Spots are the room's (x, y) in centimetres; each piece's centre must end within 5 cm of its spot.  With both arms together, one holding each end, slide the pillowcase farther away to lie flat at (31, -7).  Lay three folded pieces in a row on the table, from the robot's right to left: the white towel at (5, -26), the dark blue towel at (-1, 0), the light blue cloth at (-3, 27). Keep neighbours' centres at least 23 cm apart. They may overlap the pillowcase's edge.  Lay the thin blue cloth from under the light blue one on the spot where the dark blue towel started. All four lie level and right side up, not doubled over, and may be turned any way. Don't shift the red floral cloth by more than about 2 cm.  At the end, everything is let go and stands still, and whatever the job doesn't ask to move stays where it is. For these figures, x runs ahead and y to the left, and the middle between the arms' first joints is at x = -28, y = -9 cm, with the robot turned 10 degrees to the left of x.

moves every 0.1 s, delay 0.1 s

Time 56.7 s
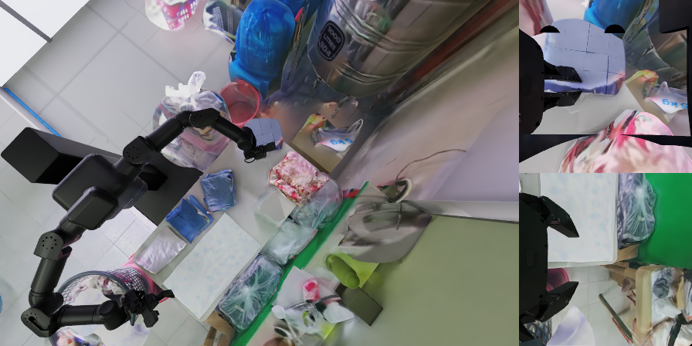C584 R379822102533586460432492427107e278746135 L514853323519594527528521406016e432752340

L496502496500501501490
L496502497500501501491
L496502497500501501491
L497500498
L497498498
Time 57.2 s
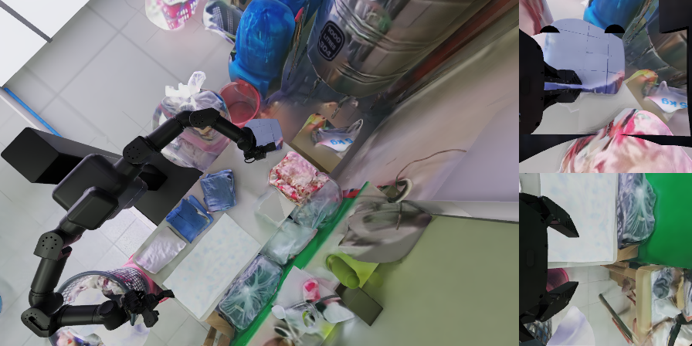C584 R379822102533586460432492427107e278746135 L514852323520594527528521406010e432751341

L497492498
L498487498
L500489498
L500495498
hold
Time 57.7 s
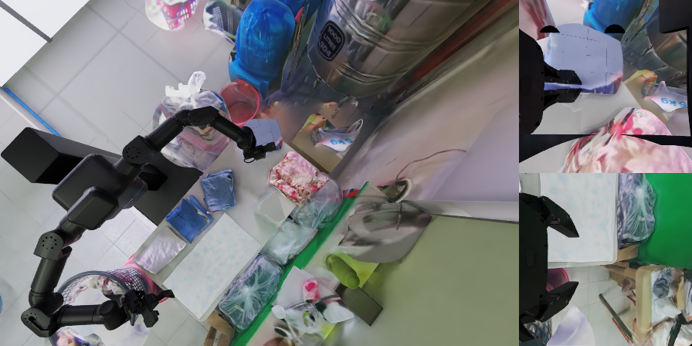C584 R379822102533586460432492427107e278746135 L513849323519594527527522406010e432751342

hold
hold
L496499498499503500491
L492499498499506500491
L482499500500514499491
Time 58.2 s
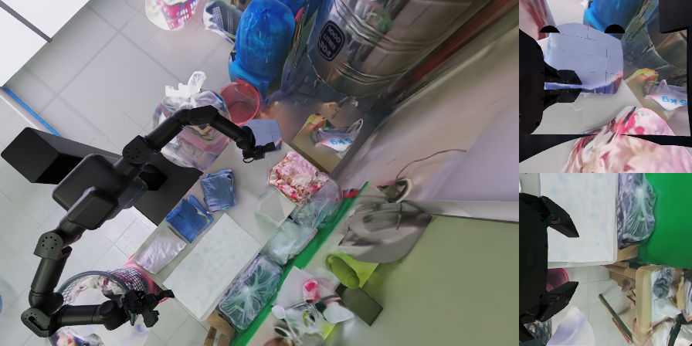C584 R379822102533586460432492427107e278746135 L512849322519595525525520405010e430750344

L474498500500520499491
L467498499499524500491
L466498497498525500491
L466497499497525500491
L467496500497526500491
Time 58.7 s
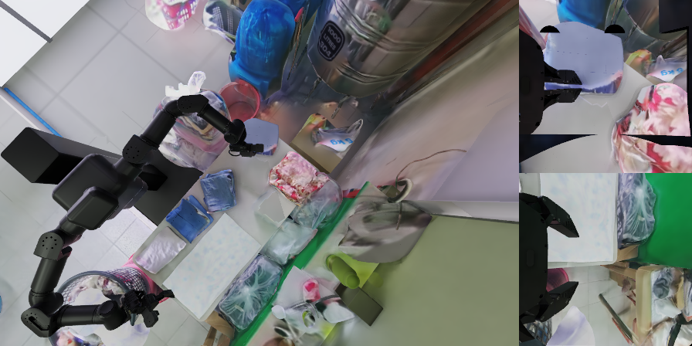C584 R379822102533586460432492427107e278746135 L497849322527595514488518402009e419747356

L471493502495525501491
L472491502492524502491e473485516
L476489503492523503491e478483512
L477490505493524504491
L480490502493524506491
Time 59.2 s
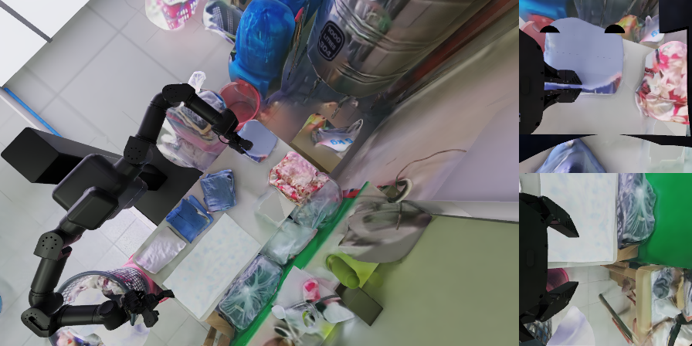C584 R379822102533586460432492427107e278746135 L482845322523597489445503416009e406742364

L482490500493523507491
L486489495493522507491
L489488496493522508491
L493487489494523508491
L496486482496523507491
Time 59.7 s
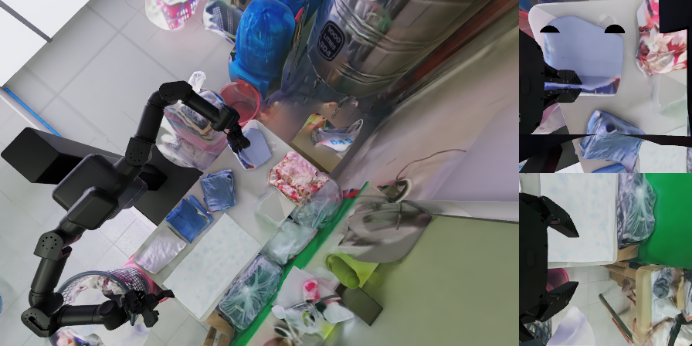C584 R379822102533586460432492427107e278746135 L473839319499595469417482447009e406738364

L504484470496522508491
L511482463496520510491
L518481457497516509491
L522482457498511508491
L520488453499507504491
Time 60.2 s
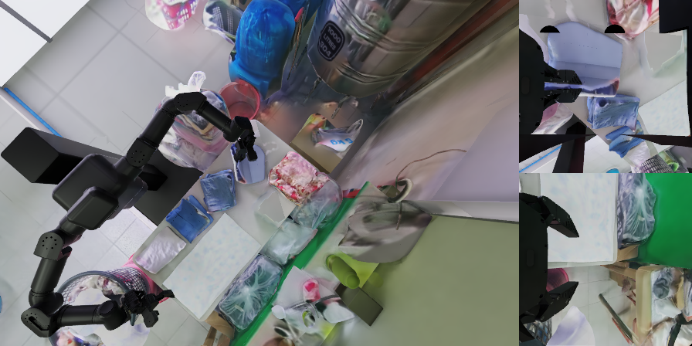C584 R379822102533586460432492427107e278746135 L475830302471590467409463480009e421744353

L517493450500505500491
L511496449500503499491
L509498448
L510499449500499498491
L512499448500497498491e517519467
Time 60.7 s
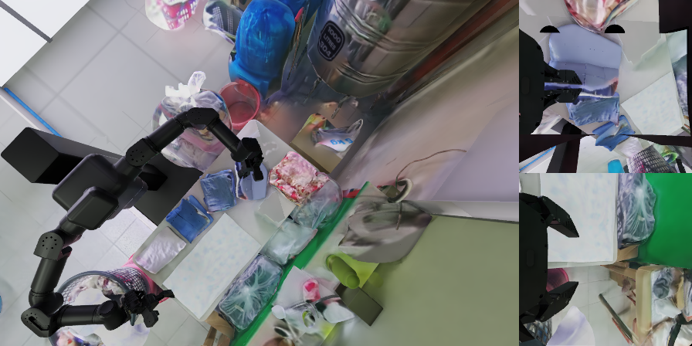C584 R379822102533586460432492427107e278746135 L480828276467589468409461485009e434751338

L514498448500495499491e517521463
L513500448499494500491
L515500450500492500491
L518499450500491499491
L521498450500489499491
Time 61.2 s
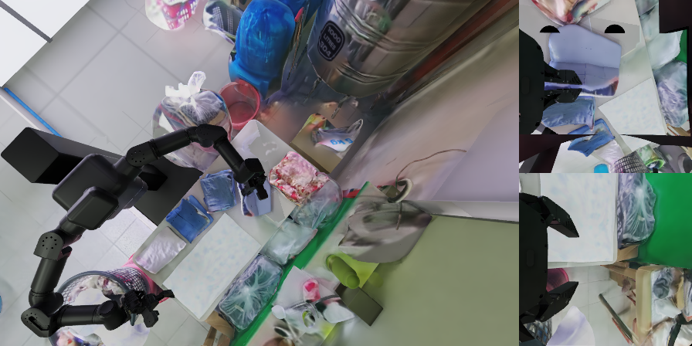C584 R379822102533586460432492427107e278746135 L485828249470589465411461475009e441759319

L523498451500487499491
L514507452502486496491
L505516453503487493491
L497523453505487491491
L498526453507486488491
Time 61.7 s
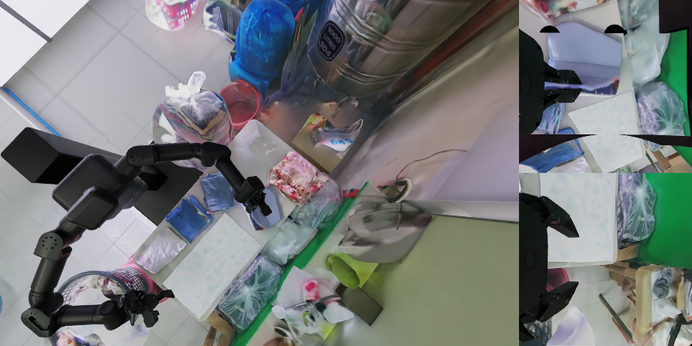C584 R379822102533586460432492427107e278746135 L492833226487593465417471453009e443765297

L502525461509486485491
L509528468513485481491e490517465
L509530473518485479491e484524458
L508531476520484477491e479527452
L514529488518482482491e481520457
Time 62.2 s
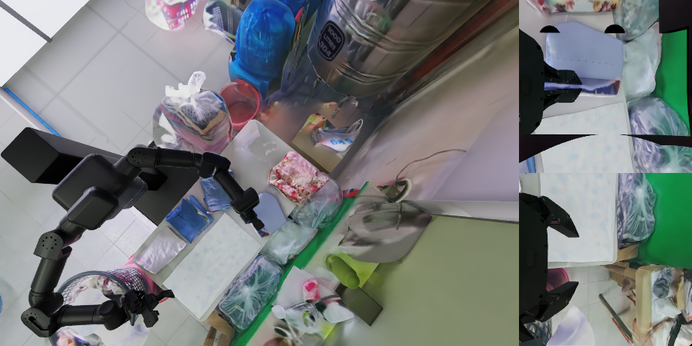C584 R379822102533586460432492427107e278746135 L495843213516597479423499437009e440772284

L519527500515480487491e485510462
L515518507508484495491e493501479
L510509511502490500491
L508501507500496500491
L502501503
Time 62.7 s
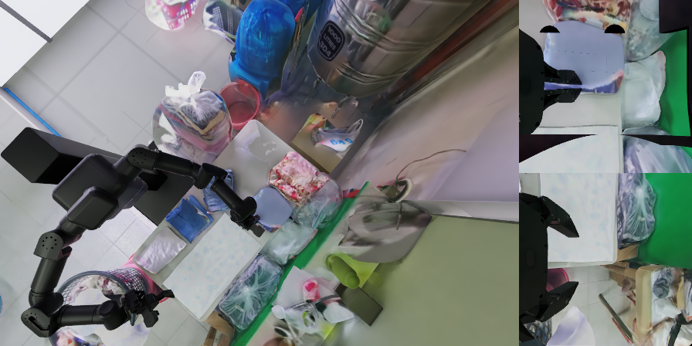C584 R379822102533586460432492427107e278746135 L502851213532595500440520422009e435775273

hold
L502500501
L502500501
L501500502
L501500502
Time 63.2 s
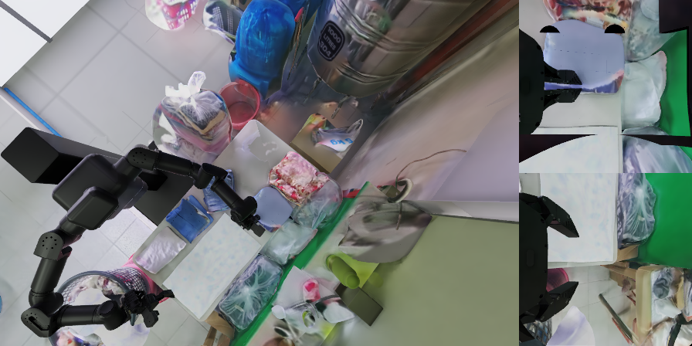C584 R379822102533586460432492427107e278746135 L503851213532595500441520422009e435774273

hold
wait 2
L501500500500500500506
hold
L501498501500500499519
L500497501500500499519
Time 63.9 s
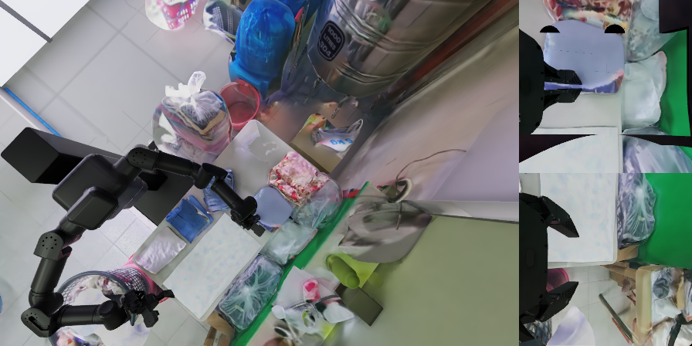C584 R379822102533586460432492427107e278746135 L503851213532595500441520422011e435774273

L497486501500500500527
L494474500499500501518e505493507
L490460503498500501527e505498512
L489454513500500500520
L484456513498500501537
